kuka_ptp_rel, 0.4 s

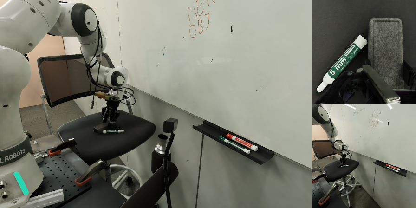R joints 28 53 2 -90 9 121 18, 476 318 -96, -43 -3 -90, -8 100 0, 50. Camera -7 -585 395, 66 67 -35, 71 -70 0

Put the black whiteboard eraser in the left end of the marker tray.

PTP_REL {A1 -6.20, A2 -11.80, A3 2.18, A4 -11.41, A5 8.34, A6 4.03, A7 -5.87}
GRIP(9.1)
